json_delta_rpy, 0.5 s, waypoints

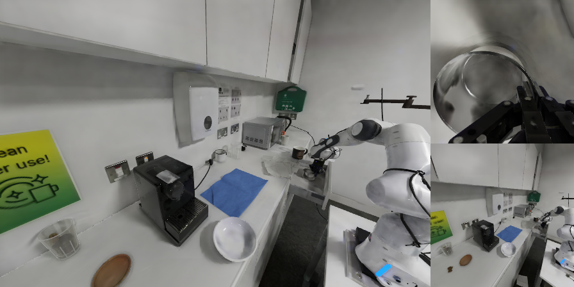R 630 281 -142, 1 0 -100, -45 -89 -1, 5. Camera -706 290 544, 71 61 -36, 65 -76 0

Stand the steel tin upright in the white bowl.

{"arm": {"position": {"x": -4.4, "y": -9.6, "z": 36.7}, "rotation": {"roll": -0.6, "pitch": 0.7, "yaw": 0.0}, "grip": 0.00}}
